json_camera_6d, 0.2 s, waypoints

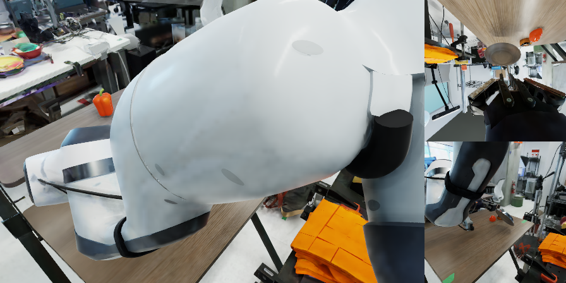R -16 8 657, 74 -16 66, -63 -51 59, 22. Camera 586, 0 -78 -62
{"arm": {"position": [-0.016, 0.008, 0.657], "rotation": [-0.244, 0.846, 0.473, -0.631, -0.509, 0.585], "gripper": 0.022}}

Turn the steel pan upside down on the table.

{"arm": {"position": [-0.047, 0.046, 0.679], "rotation": [-0.203, 0.841, 0.501, -0.647, -0.499, 0.576], "gripper": 0.000}}
